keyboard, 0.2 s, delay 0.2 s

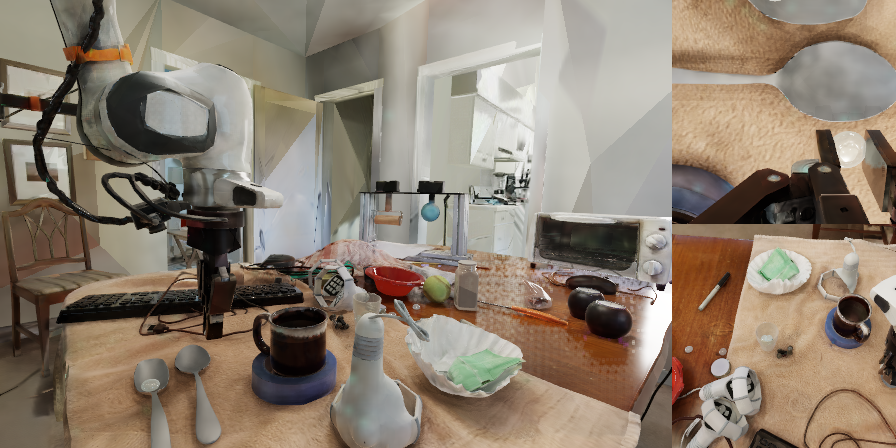R -169 188 450, -4 100 -3, -52 1 85, 16. Camera 242, 0 9 100, 100 -2 0

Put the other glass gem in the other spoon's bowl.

> a4 f2 s3 x16
